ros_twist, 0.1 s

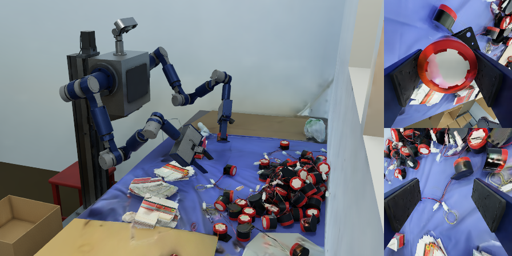R 543 -283 173, 54 41 -74, -8 -84 -53, 61. L 517 52 170, 9 -56 -82, 38 -75 55, 51. Camera 982 -1680 868, -32 88 -34, 94 34 0

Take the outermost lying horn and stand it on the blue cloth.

right_twist: {linear: {x: 0.123, y: -0.213, z: -0.101}, angular: {x: -0.41, y: 0.67, z: -0.20}}
right_gripper: {position: 0.063}
left_twist: {linear: {x: -0.081, y: 0.261, z: -0.035}, angular: {x: 0.50, y: -0.12, z: -0.67}}
left_gripper: {position: 0.045}
